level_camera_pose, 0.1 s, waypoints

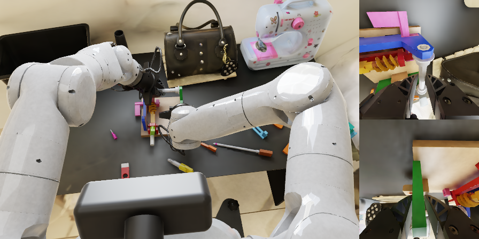R 4 800 530, -5 71 71, -100 -1 -7, 19. L -61 778 581, 48 84 25, -6 -26 96, 23. Camera 856, 0 86 51, 100 0 0
R501700382495571571400499493019 L485695395548584525494474596023

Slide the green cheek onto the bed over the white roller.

R501700382495571570400499494018 L484694395548584526494474596022
